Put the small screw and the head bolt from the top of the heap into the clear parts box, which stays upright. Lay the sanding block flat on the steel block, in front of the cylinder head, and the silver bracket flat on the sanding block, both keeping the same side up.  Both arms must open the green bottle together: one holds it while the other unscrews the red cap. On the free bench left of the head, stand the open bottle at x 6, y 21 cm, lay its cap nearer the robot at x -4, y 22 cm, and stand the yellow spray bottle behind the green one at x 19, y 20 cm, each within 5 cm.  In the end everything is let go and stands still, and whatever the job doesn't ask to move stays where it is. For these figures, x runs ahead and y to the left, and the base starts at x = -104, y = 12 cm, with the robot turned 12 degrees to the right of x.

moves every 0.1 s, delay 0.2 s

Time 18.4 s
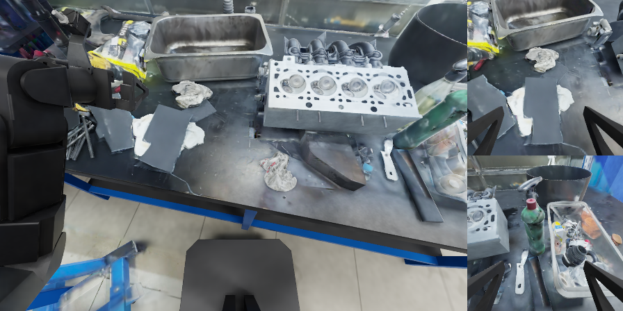C560 R647569290533538586593500465099e610583180 L445565330520565574596500473099e402584244

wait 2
R500509513506499498500
R500518525512498496500
R502540538515499498500
R504550545518500497500
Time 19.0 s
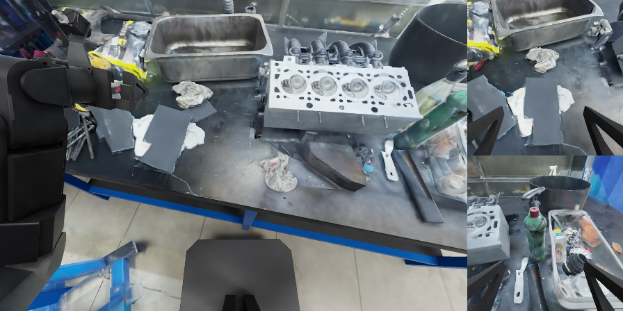C560 R647567293533529590594497467099e609584182 L445565330520564574596500473099e402584244

R503548540514499500500
R504542530509500501500
R504525515504501500500
R502516505
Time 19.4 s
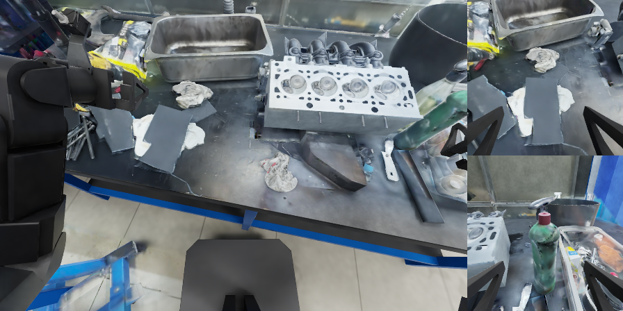C560 R647579309531501595595498469099e603593193 L445565330520564574596500473099e402584244

R500507500
R499505500
R499505500
R499505500
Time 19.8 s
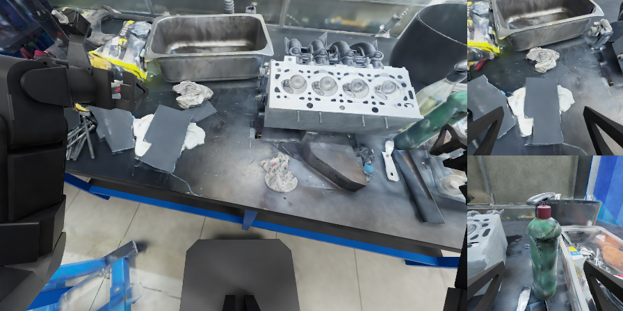C560 R648583311532499595595500468099e602595195 L445565330520564574596500473099e402584244

R499505500
R500504500
hold
hold
hold
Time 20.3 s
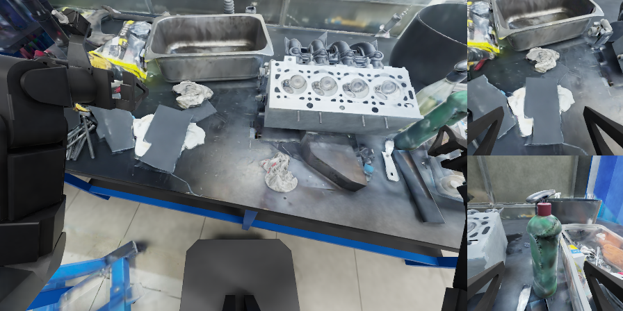C560 R648585311532500595595500468099e602595196 L445565330520564574596500473099e402584244

hold
R504499514
R508499528
R511496536
R513493533
R513497529
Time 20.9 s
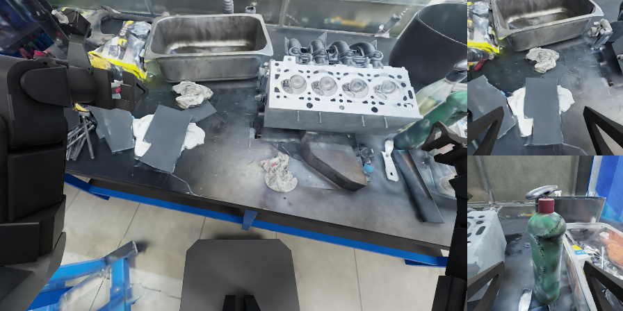C560 R648586318532501595595501468099e603596201 L445565330520565574596500473099e402584244

R512499527
R512497526
R512496525
R509496515
